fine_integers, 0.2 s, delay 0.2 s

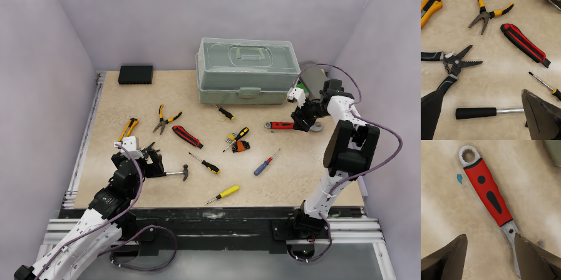R 412 -347 92, 37 48 -80, 85 -52 8, 54. L 226 237 141, 93 -4 -38, 5 -98 21, 92. Camera -161 15 972, 48 -1 -88, -1 -100 0
41195,-34743,9229,-23953,-13906,-8564,5362,22588,23740,14107,24787,2336,16591,9240

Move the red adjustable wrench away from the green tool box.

42356,-36329,8798,-22241,-17620,-5678,5300,22589,23739,14112,24785,2336,16592,9240
